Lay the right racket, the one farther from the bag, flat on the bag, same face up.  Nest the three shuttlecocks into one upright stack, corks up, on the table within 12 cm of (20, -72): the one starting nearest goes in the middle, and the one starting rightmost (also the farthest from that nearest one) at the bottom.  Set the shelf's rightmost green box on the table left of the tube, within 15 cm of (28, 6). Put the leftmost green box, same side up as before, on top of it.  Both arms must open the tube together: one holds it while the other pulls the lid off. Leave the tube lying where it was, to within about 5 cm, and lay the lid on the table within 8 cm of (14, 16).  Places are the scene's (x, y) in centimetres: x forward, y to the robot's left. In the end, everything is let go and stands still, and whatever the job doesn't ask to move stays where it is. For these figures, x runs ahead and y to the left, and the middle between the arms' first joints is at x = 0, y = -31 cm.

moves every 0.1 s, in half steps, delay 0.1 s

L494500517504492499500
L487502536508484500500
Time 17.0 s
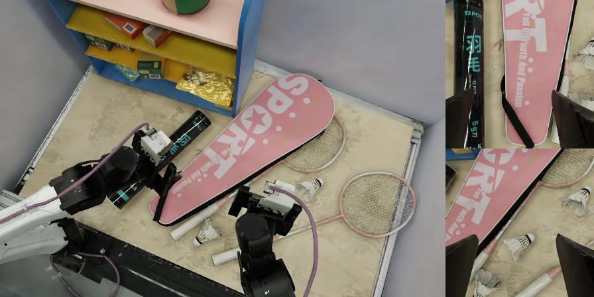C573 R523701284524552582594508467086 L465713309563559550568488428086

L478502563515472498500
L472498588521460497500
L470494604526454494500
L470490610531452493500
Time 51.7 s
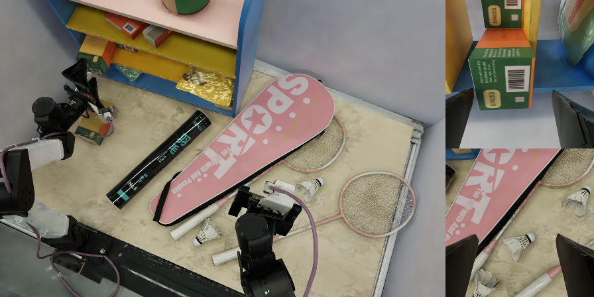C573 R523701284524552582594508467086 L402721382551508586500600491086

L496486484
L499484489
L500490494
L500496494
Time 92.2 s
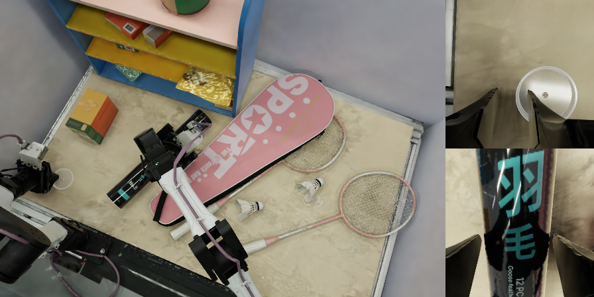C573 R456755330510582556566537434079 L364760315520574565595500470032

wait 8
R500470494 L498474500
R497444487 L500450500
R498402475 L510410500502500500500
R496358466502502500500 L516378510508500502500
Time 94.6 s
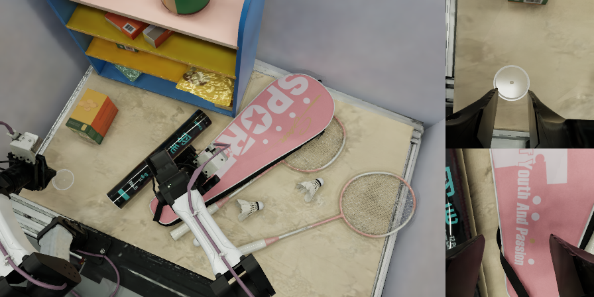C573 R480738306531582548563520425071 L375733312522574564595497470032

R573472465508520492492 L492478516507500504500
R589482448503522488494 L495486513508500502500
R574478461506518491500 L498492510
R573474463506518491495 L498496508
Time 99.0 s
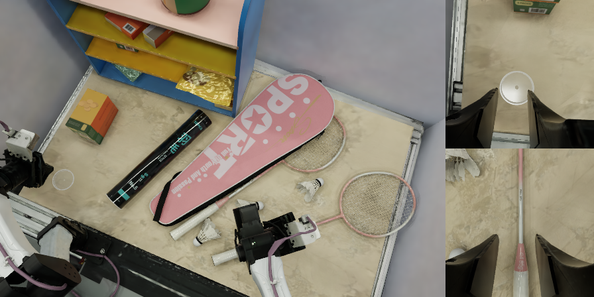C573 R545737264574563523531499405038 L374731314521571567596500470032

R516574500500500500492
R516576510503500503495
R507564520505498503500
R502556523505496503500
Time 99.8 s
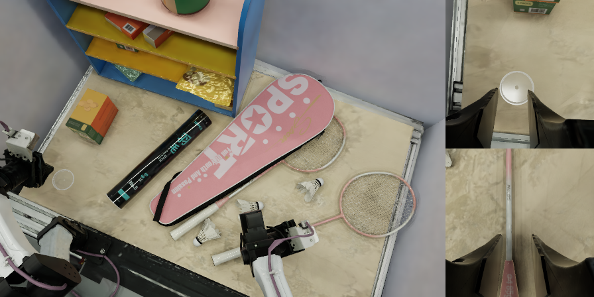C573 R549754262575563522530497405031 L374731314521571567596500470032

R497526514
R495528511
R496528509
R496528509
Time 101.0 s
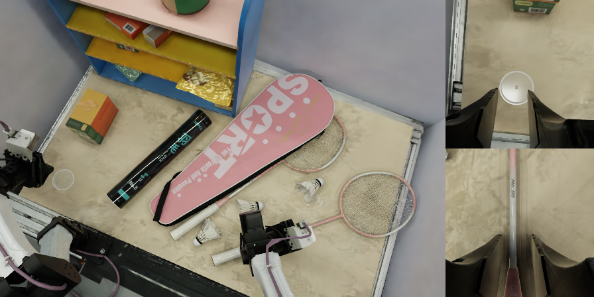C573 R549759263575562524530499405031 L374731314521571567596500470032

R496510501497500503469
R494510500497498505481
R494510500497498505494
R494508500497500505493
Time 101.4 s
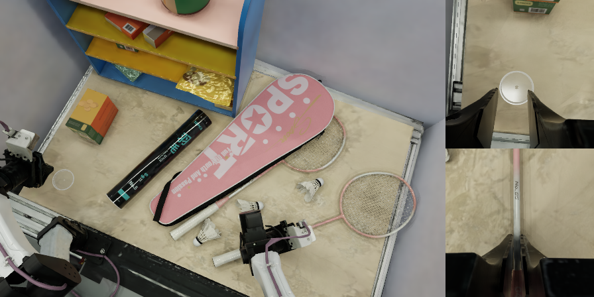C573 R549759264576561524531499405007 L374731314521571567596500470032

R494508499497500505493
R494510499497500505493
R494510499499500506493
R494508499499500506493
R494510499497500505493
R494508499497500505493
R494508499499500506493
R494508499499500506493
R494510499497500505493
R494508499499500506493
R494508499499500506493
R494510499497500505493
R494510499497500505493
R494508499497500505493
R488482497499500506493
R484456496499500506493
R480418497
R478384499504500501493
R479360501508500494493
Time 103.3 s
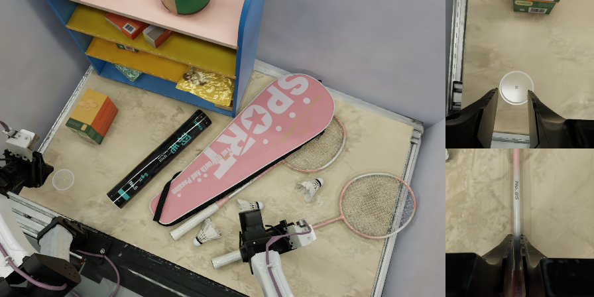C573 R547752264574563523531497405007 L374731314521571567596500470032

R484356492507502487493
R485362492505502481493
R484364498506502475493
R472392520508498477493
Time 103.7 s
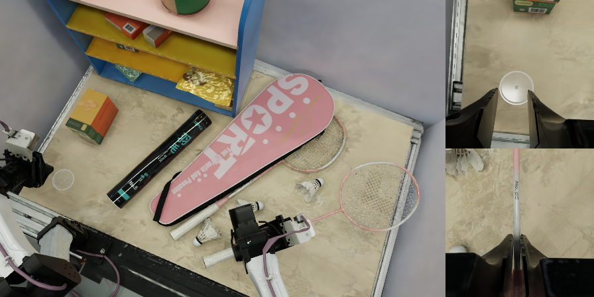C573 R541735266575561526533500406007 L374731314521571567596500470032

R464422536505494481493
R463452540502494484493
R459464549503492486493
R454462559509490490493
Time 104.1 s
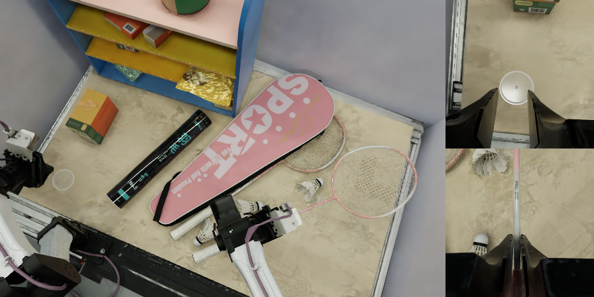C573 R533730272576558529538496407007 L374731314521571567596500470032

R453462563511490490493
R451462566511488490493
R448462567511488490493
R449464566510488492493
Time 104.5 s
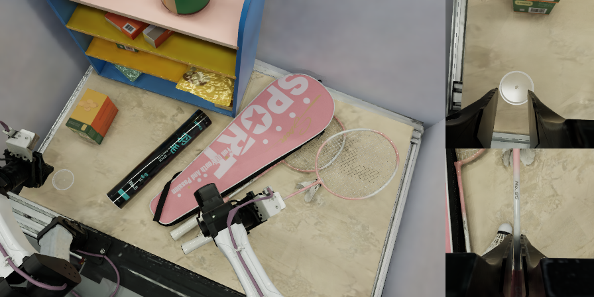C573 R524729282574558534543497410007 L374731314521571567596500470032

R449462566510488492493
R448462567508486492493
R449462566507486489493
R447462565507484489493
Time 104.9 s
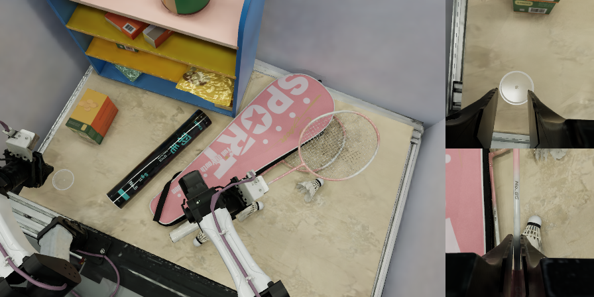C573 R515729293572558539548499412007 L374731314521571567596500470032

R446464567507484489493
R449462564507484489493
R446460567506484491493
R446460567506484491493
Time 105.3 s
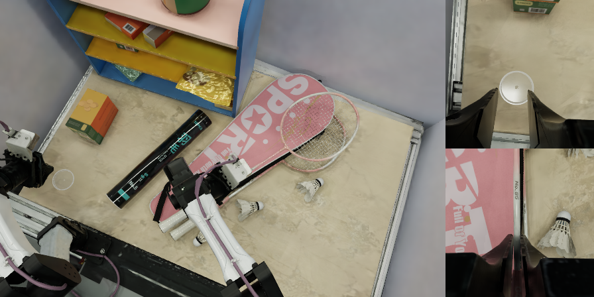C573 R506730303569558544554499416007 L374731314521571567596500470032

R447460565508484492493
R455480565504484493493
R463496565503486495493
R477494550503490495493
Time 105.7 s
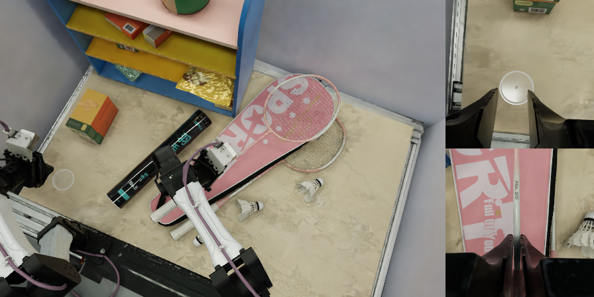C573 R498731312566558548560497420007 L374731314521571567596500470032

R496508542504494501493
R512520536503496505493
R518532535503498511493
R522546528500498510493
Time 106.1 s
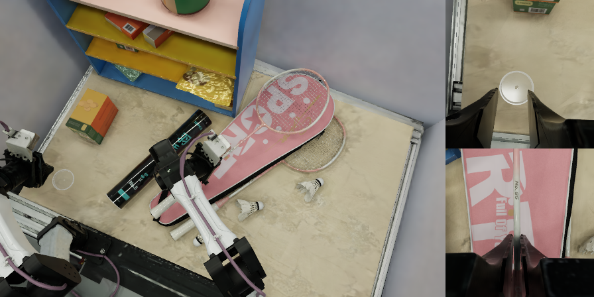C573 R498737317565559548562496422007 L374731314521571567596500470032

R513534522502498509493
R500526518502496509493
R494522515504498509493
R491520512502498507493
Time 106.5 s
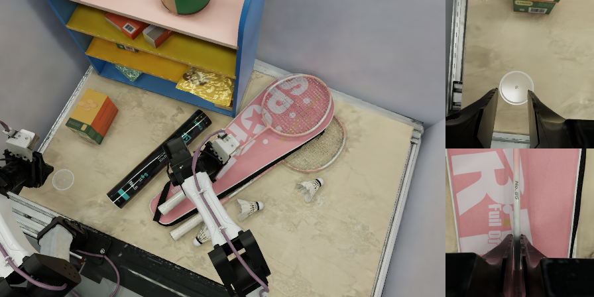C573 R501744319563562547562496422007 L374731314521571567596500470032

R494514509503498505493
R496510507
R497508505503500505493
R497508505503500505493
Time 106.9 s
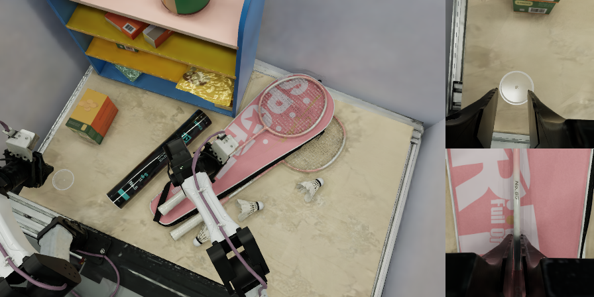C573 R500748319562563547563496423007 L374731314521571567596500470032

R497510505502500507493
R497514503500500506493
R497514503500500506493
R497510503500500506493
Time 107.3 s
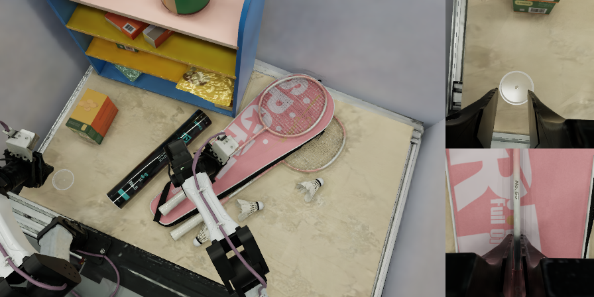C573 R500750319562563547563496422007 L374731314521571567596500471032

R497506503500500506493
R495502503500500506493
R495502503500500506493
R495502503500500506540
R495502503500500506540
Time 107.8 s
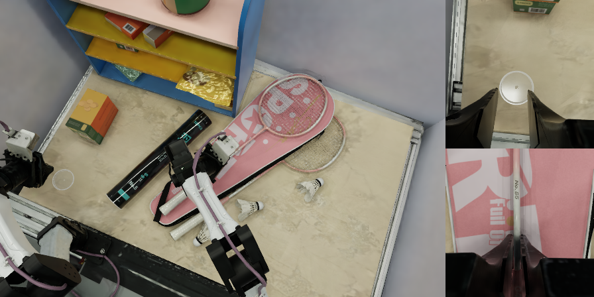C573 R500750319561564547563497422011 L374731314521571567596500471032

R496502501501500504540
R502502492496500501516
R504502491494500500512
R505504489494500500506
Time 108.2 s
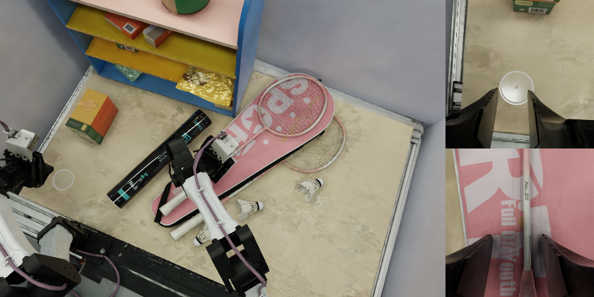C573 R499750322559563550563501423058 L374731314521571567596500471032

R505504487494500499500
R505502487494500499500
R505502487494500499500
R505504489494500499500
R504502491
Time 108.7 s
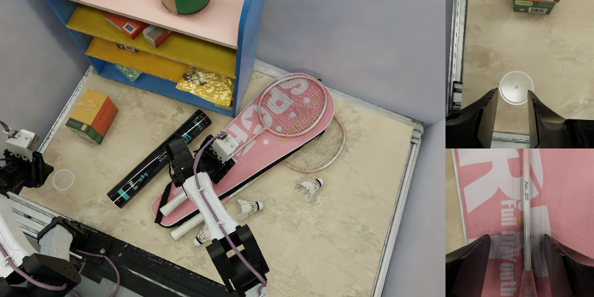C573 R499750321560564549563500422058 L374731314521571567596500471032

R502502492
R502502492
R501502494
R501502496
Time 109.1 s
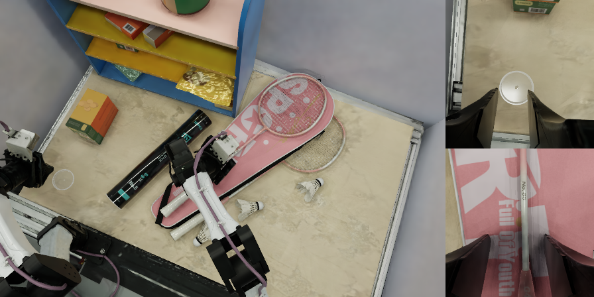C573 R499750320560564548563499422058 L374731314521571567596500471032

hold
hold
hold
hold
hold
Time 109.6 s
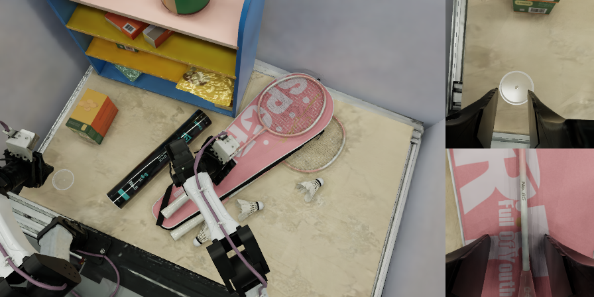C573 R500750320560564548563499422058 L374731314521571567596500471032

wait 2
R496472499
R494444499
R497406495
R495368503505500503500
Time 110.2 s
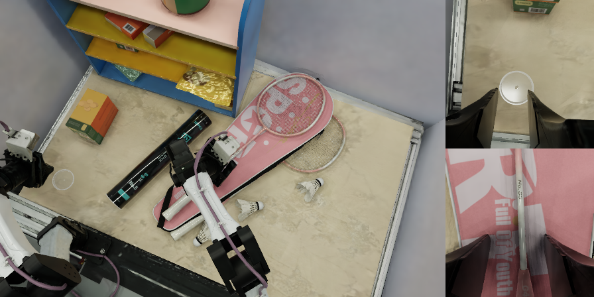C573 R500750316560567543564492423059 L374731314521571567596500471032

R521368516512504511500
R549380518515506516500
R577404513514508520500
R590426512509508521500
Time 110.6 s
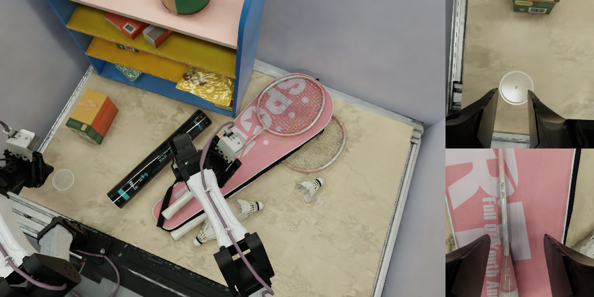C573 R506740314557573537561492421059 L374731314521571567596500471032

R585448513507504522500
R576458517505500522500
R550460523510496517500
R550456531514496518500
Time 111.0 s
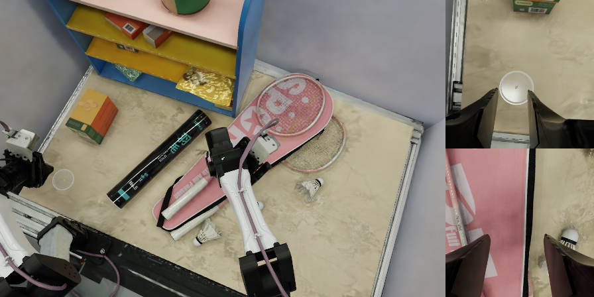C573 R522740309551583525556490418059 L374731314521571567596500471032

R555452534516498518500
R568452533513500522500
R561450538516500516500
R565452535515500516500
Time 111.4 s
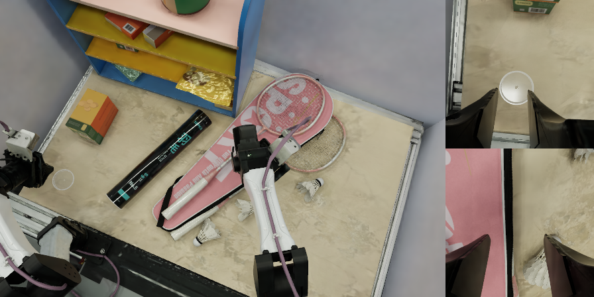C573 R533741307541589517554492416059 L374731314521571567596500471032

R564450532513496516500
R573450531512496517500
R563446536516496512500
R573450539514498510500
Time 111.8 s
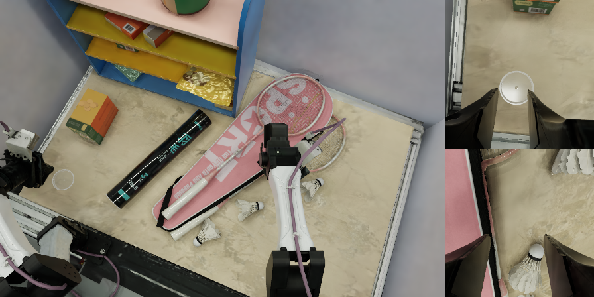C573 R543741304530595511551493414059 L374731314521571567596500471032

R573456539512496511500
R582464537507496514500
R572474534506496510500
R578484526502498509500
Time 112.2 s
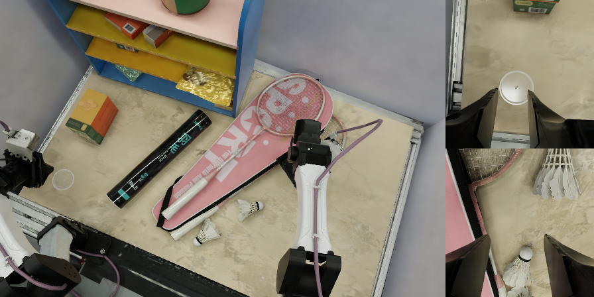C573 R554739304520598508549497413059 L374731314521571567596500471032

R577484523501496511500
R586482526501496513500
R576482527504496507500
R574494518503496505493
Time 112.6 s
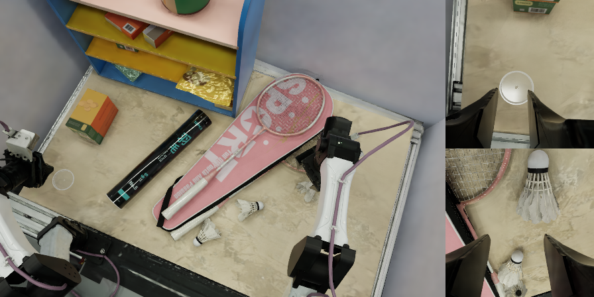C573 R565739304510599503546498411059 L374731314521571567596500471032

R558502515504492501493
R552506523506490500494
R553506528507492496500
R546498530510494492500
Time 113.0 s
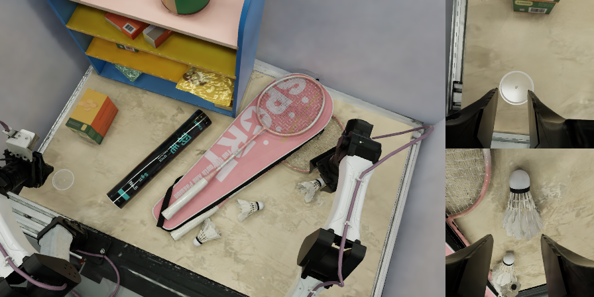C573 R570743301502600497546497411052 L374731314521571567596500471032

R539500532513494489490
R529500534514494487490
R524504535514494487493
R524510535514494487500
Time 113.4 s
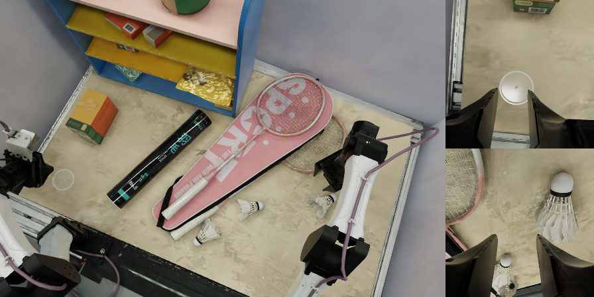C573 R572744301501600496546496411042 L374731314521571567596500471032

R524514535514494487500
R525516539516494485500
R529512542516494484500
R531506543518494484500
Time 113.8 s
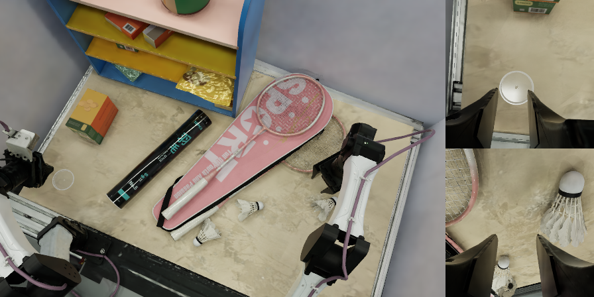C573 R571748300499600494546495412042 L374731314521571567596500471032

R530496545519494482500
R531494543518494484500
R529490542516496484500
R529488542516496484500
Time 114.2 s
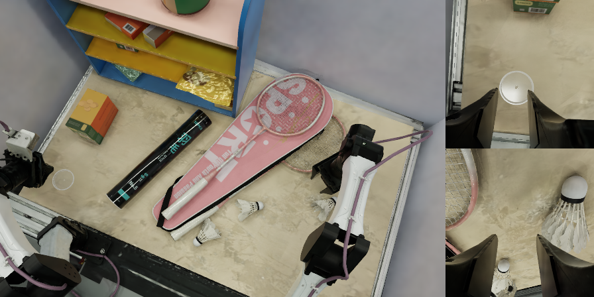C573 R571749300499600495547496412042 L374731314521571567596500471032

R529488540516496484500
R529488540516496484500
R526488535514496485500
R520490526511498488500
